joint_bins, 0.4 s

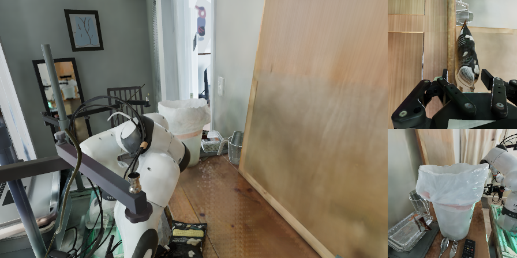R joints -50 63 -53 -114 75 43 -88, 165 -358 9, 85 52 1, 0 -1 100, 64. Camera 77 -878 635, 26 89 -37, 96 -28 0

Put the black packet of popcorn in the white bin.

134 125 128 122 130 132 129 188
